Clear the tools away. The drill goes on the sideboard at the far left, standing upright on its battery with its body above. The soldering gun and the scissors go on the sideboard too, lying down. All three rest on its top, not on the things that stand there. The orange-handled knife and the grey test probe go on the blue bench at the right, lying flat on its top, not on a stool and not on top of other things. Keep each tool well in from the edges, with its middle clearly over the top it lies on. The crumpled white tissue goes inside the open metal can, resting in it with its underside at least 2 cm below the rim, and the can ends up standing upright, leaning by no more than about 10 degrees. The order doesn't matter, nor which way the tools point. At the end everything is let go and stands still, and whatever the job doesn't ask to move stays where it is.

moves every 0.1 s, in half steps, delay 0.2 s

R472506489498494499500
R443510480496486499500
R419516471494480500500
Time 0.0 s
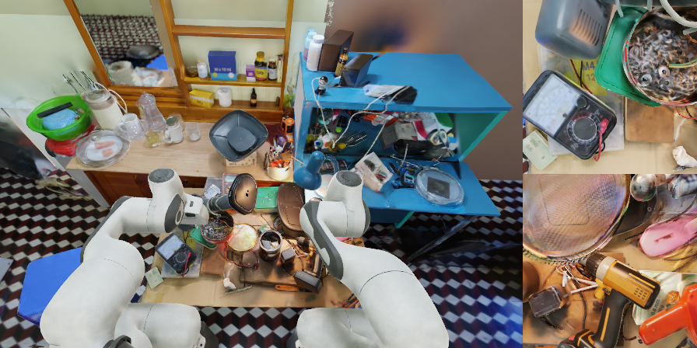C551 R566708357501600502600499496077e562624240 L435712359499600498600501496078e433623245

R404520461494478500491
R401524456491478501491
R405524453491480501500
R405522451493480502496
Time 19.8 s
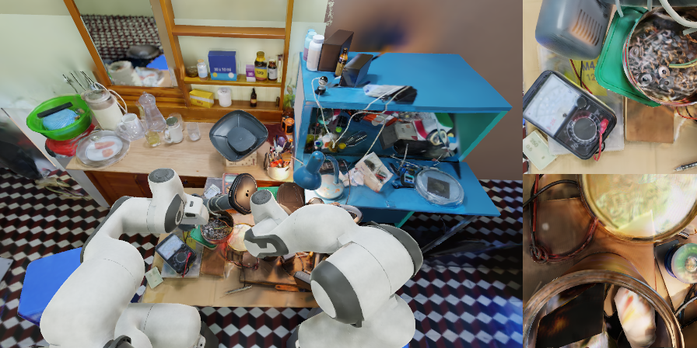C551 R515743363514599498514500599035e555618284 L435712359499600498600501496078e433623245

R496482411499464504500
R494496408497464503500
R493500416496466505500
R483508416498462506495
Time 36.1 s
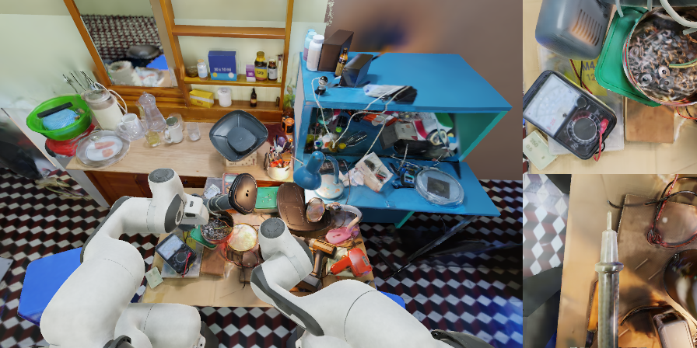C551 R524727330511599499489502599009e577626238 L435712359499600498600501496078e433623245

R583464529504502500500
R595462532503504499500
R577468527
R581470529
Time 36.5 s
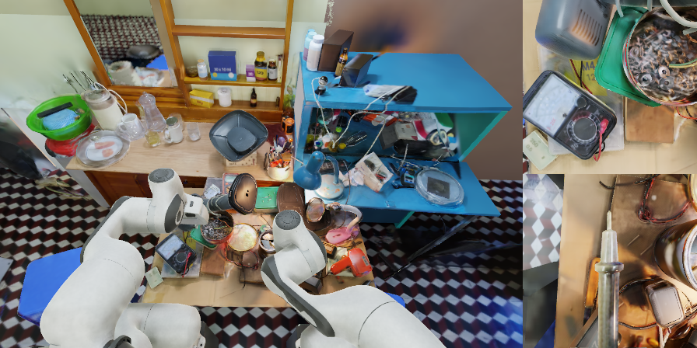C551 R534723333510600499492501600009e579630232 L435712359499600498600501496078e433623245

R586470528
R597466531
R580472526
R582470527
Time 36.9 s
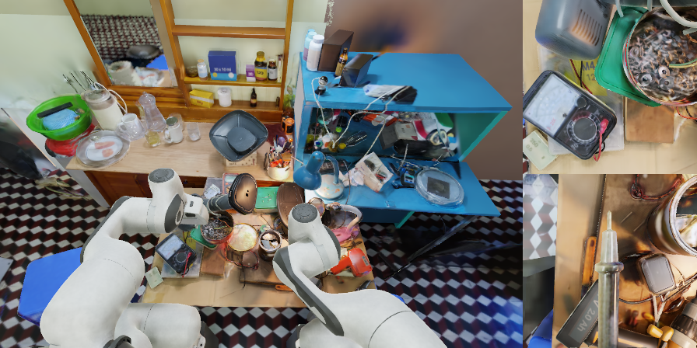C551 R544719336509600500493501600009e578633227 L435712359499600498600501496078e433623245

R587468529
R599466533
R583470529
R587472529
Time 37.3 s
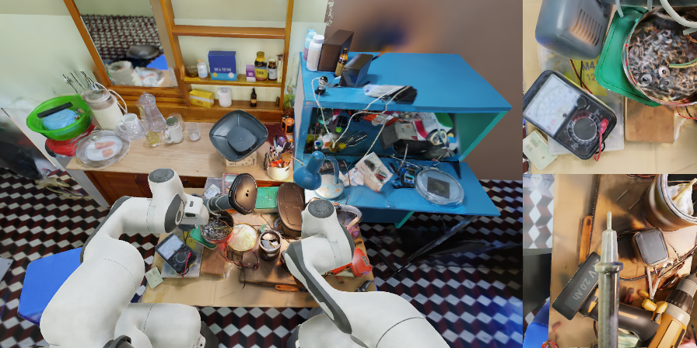C551 R555717338509600500493500600009e576635225 L435712359499600498600501496078e433623245

R592474529
R604474531
R586478526
R592480529
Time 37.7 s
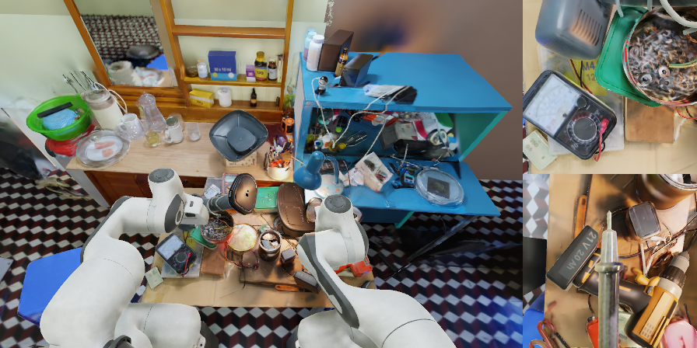C551 R566714341509600501493499600009e574635224 L435712359499600498600501496078e433623245

R597482531498498495500
R611484536496498494500
R592488533496498494500
R597492537495498496500 L528496489500508500500
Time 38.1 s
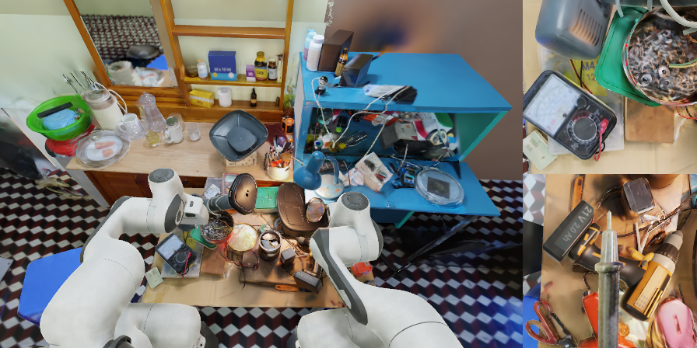C551 R576712343508600503493498600009e572634224 L435712359499600498600501496078e433623245

R602492541496498494500 L555490480503514499500
R615492546496498494500 L580486469505520498500
R598494540496498494500 L572484469505518498500
R601496545496498494500 L574482464506518496495
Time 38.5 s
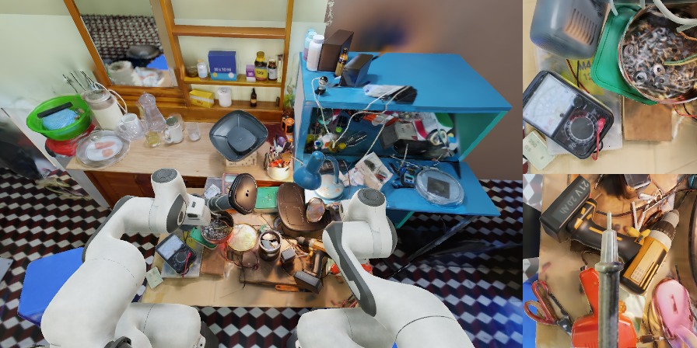C551 R587710345508600503492498600009e572632227 L440712358498600497600501492078e432624244

R604496548496498494500 L575482460506518496495
R614496554496498494500 L585480457506520496500
R600498547494498493500 L567484464506516496500
R602500552494498493500 L570484462506516496500
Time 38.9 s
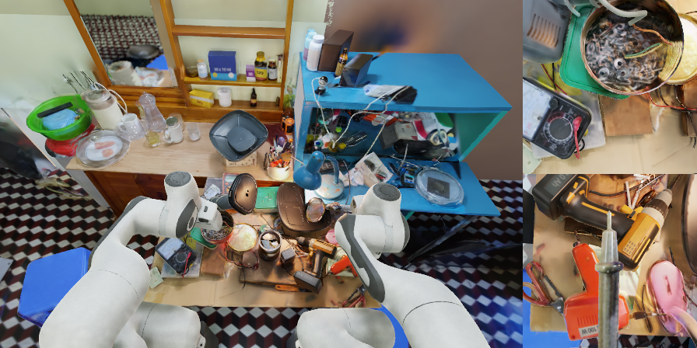C551 R597709349507600503492497600009e572628233 L451710354499600499598501481071e430625241

R604500559495498492500 L574484462506518496500
R611500568495498492500 L585484457506520496500
R596502558495498492500 L567486464504516495500
R590504568498494493500 L570486462504516495500
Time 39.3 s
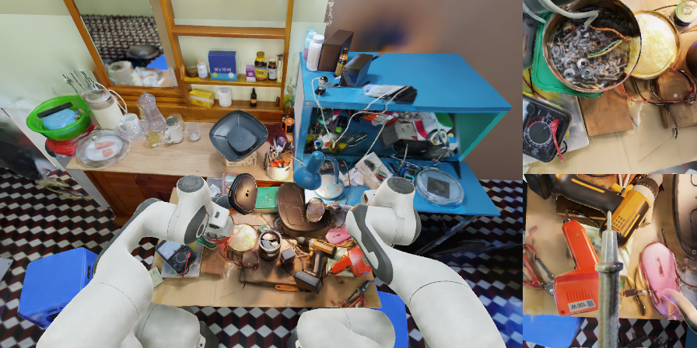C551 R607708355507600503493497600009e573624242 L461708350499600501596501471071e427627238

R583506581502490494500 L573484461504516495500
R582506593505486498500 L584480459504520495500
R568506579503488499500 L569482466504514495500
R558510589503488499500 L572478468504516495496
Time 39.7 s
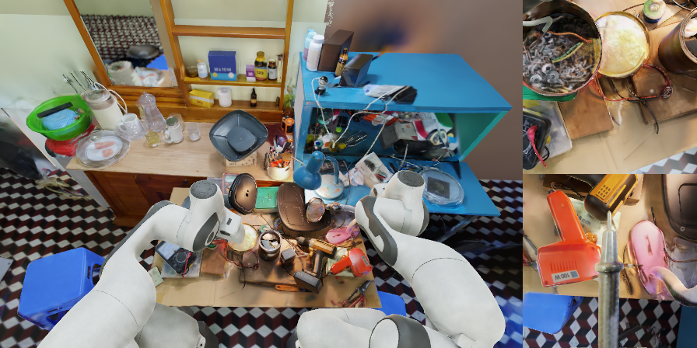C551 R617708362509599506490495599009e575621252 L471707345501600503593501462071e424628236

R550512598505488498500 L577478467504516495500
R545514611509486499500 L587476463506520496500
R542514591505488498500 L572480469504514495500
R539516594504490495500 L575480471504516495500
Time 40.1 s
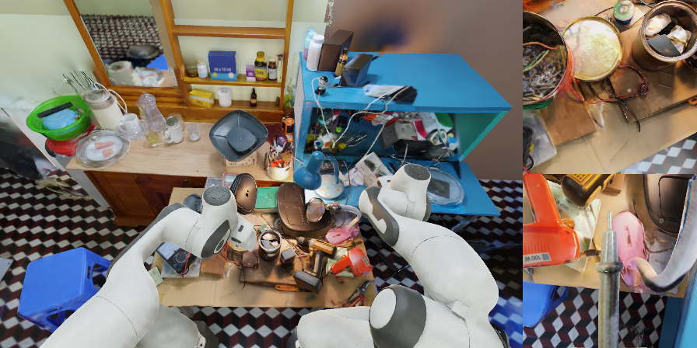C551 R621709373506599511484490598009e576619262 L482705341502600505588501453064e422628236

R532516600506488496500 L580480470504516495500
R528516611508488497500 L591480468504520495500
R529514592504490495500 L578486476502516494500
R530522595505488493500 L556492487500508496500
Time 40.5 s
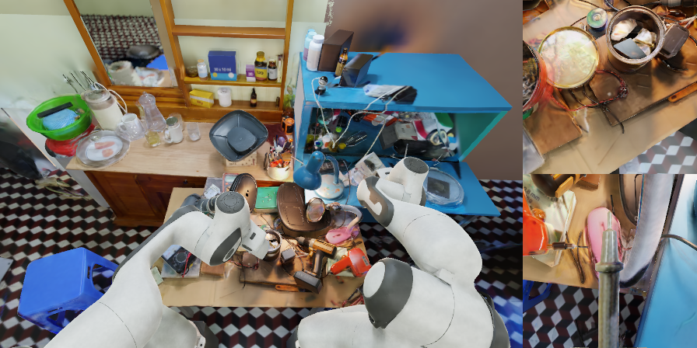C551 R621710384504599516479485597009e576618274 L491702336503600507584502445064e420629237

R530528601507488492500 L533498498
R531532610511486494500 L522500504
R532528589507488492500 L520502503
R533546583504492491500 L520500503
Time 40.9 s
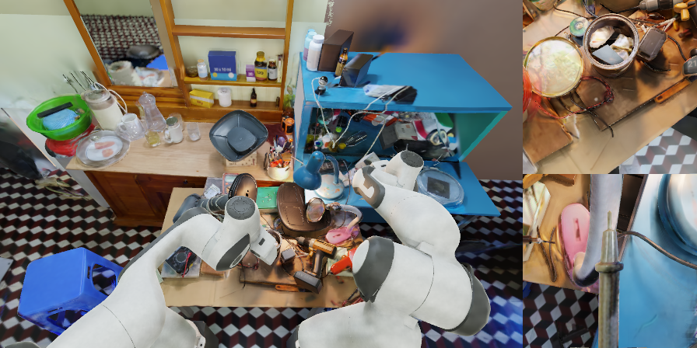C551 R621712396501598521475480595009e574618285 L496701334503600508581502442064e420628238

R530562580501494492500 L516500504
R526572578501494492500 L512500502
R526564568499496491500 L508500501
R527564557499496491500 L503500497
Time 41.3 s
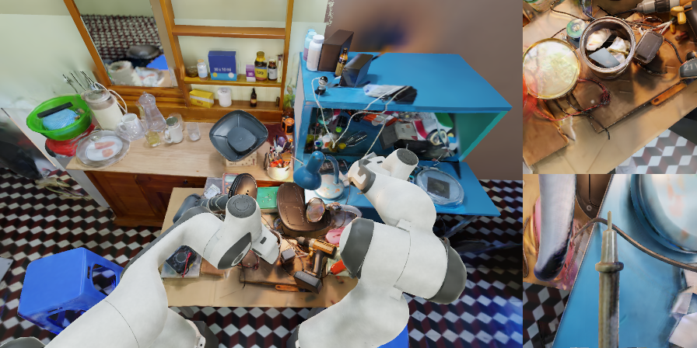C551 R621718405500597523472478593009e570620297 L498701335505600507582500442064e420627239

R530560546499498491500
R533556538501498492500
R533552532501498492500
R532546527500498494500
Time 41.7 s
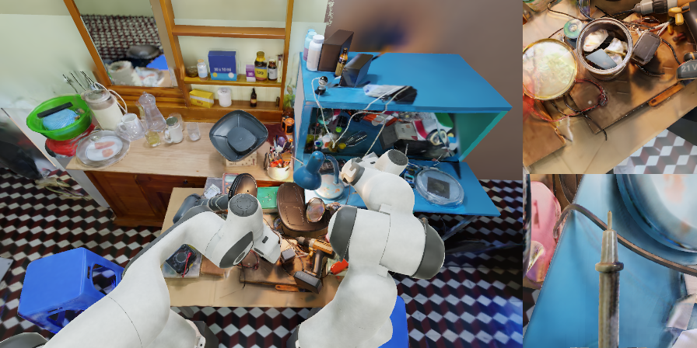C551 R620725410501597522471479594009e568623306 L499701334505600507582500442064e421627240

R532540527500498494500 L496498499
R531536527500498494500 L496498499
R531534527502496494500 L496498499
R531534527502496494500
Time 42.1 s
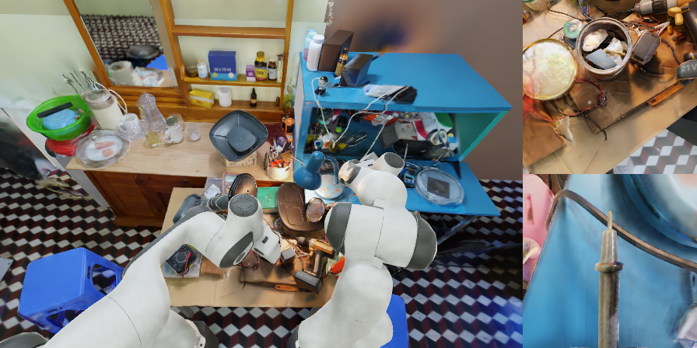C551 R620730411502598522472480594009e567625310 L499701334505600507582500442064e421627240

R531536525502498494500
R532530523500498494500
R531526520500498494500
R531520520500498494500
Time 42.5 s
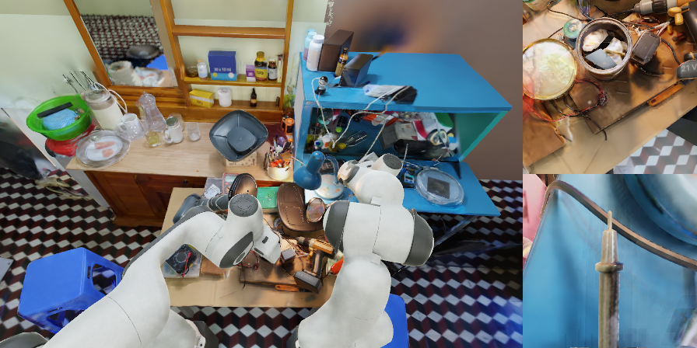C551 R620732412502598522471479594009e567626312 L499701334505600507582500442064e421627240

R531518520502498494500
R531518520502498494500
R529518520 L496502499
R526518516 L496502499
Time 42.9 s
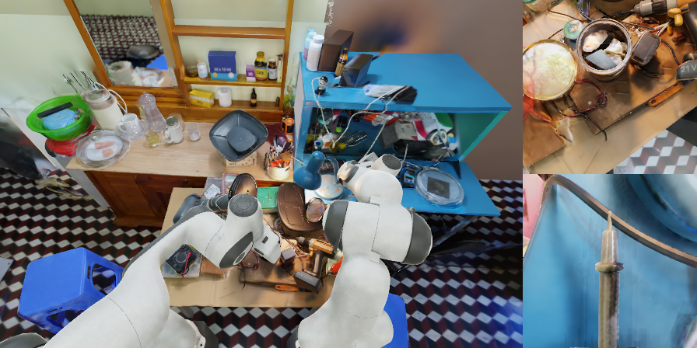C551 R620733412502597522471479593009e567627313 L499700334505600507582500442064e421627240

R518516513 L496504499
R510510508
R500502504
R497496501
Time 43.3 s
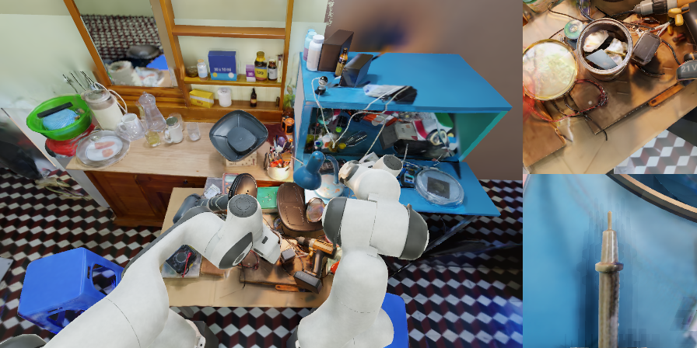C551 R624736414504597522470480593009e567629316 L498701334505600507582500442064e420627239

R496492499
R497492497
R498492495
R498492495
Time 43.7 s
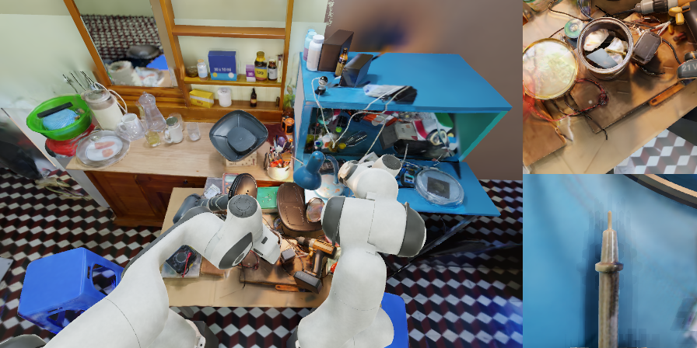C551 R624736415505597522470480593009e567629317 L498701334505600507582500442064e420627239

R498492495
R498492495
R496494494
R496496494
R497500492
R497502492
R497504492
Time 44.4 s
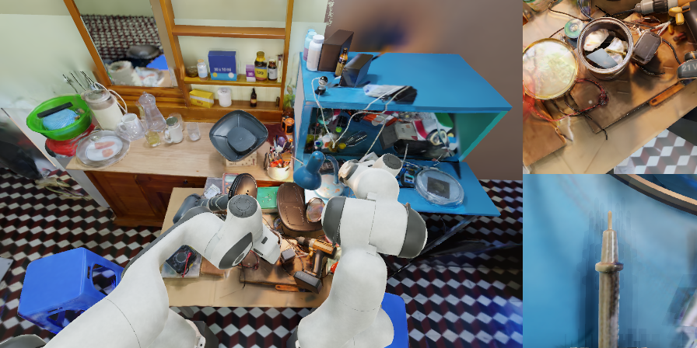C551 R624734415504597523470479593009e567629317 L498701334505600507582500442064e420627239

R497504492
R498502495
hold
hold
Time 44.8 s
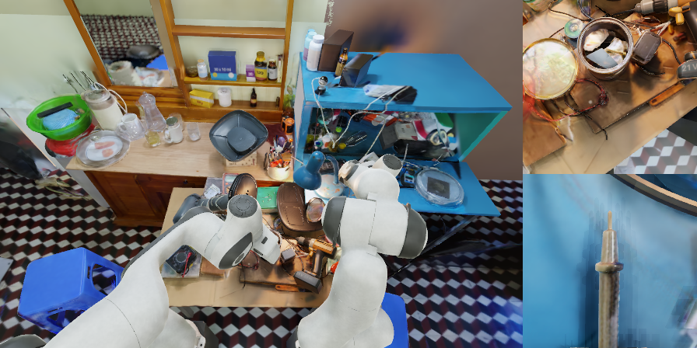C551 R624735414504597523470479593009e568629317 L498701334505600507582500442064e420627239

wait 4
R500504500500500500490
R500508500
R500512500
R500516500
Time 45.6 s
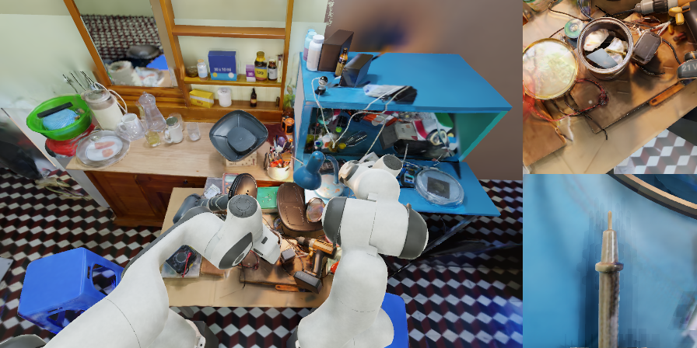C551 R624735414504597523470479593009e568629316 L498701334505600507582500442064e420627239

R501518503
R500518504
R502520507
R500500500500500500492
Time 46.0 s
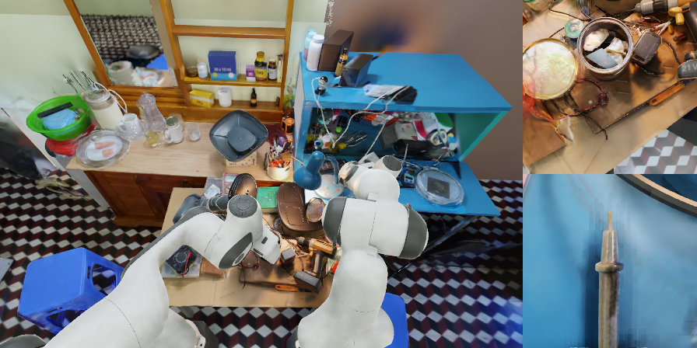C551 R623736413504597522470480593009e568629316 L498701334505600507582500442064e420627239

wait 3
R500500500500500500516
R500500500500500500516
R500500500500500500515
R501504496
R501506498
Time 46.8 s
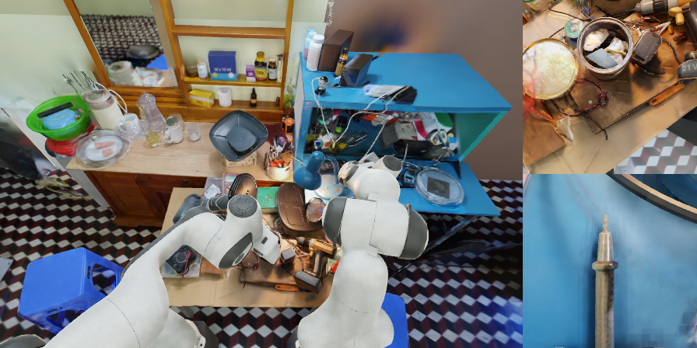C551 R623735413503597523470479593026e568628316 L498701334505600507582500442064e420627239

R503504499
R502504501
R502504501
R502500501
R502498501
R503460499
R503424497
R507380492
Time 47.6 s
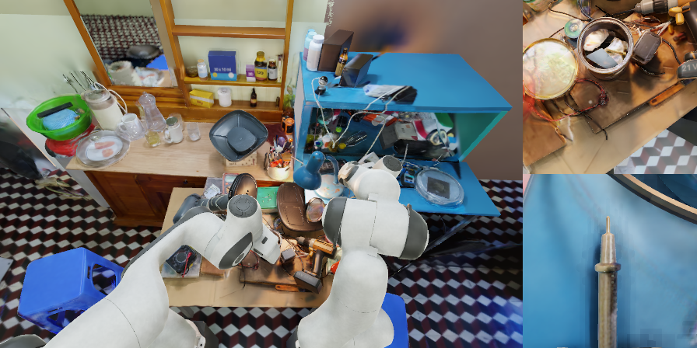C551 R623736413503597522470480593023e568627314 L498701334505600507582500442064e420627239

R512348490
R522336476
R528340466
R520390471
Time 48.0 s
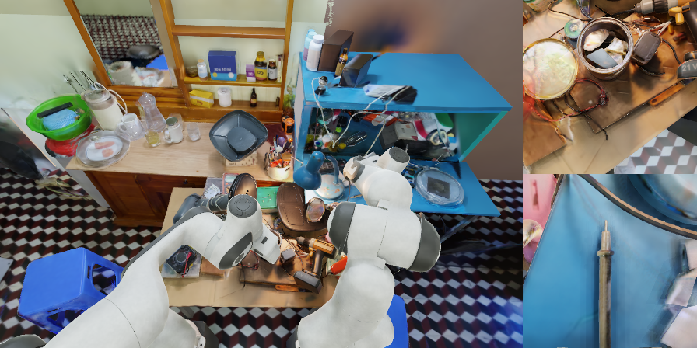C551 R626718411504598522469480593023e570624306 L498701334505600507582500442064e420627239

R508440484
R501478498
R497500507
R497506507
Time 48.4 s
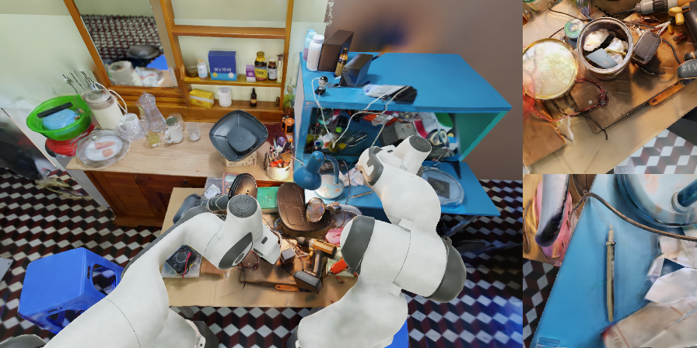C551 R629704407502597524470478593023e572620295 L498701334505600507582500442064e420627239

R496506509
R499506508
R502504507
R506502507
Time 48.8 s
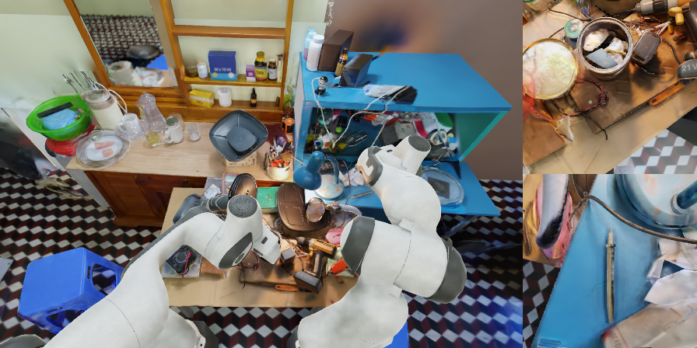C551 R627705407503597523470479593023e572620295 L498701334505600507582500442064e420627239

R507498505
R507494505
R504494506
R502496505
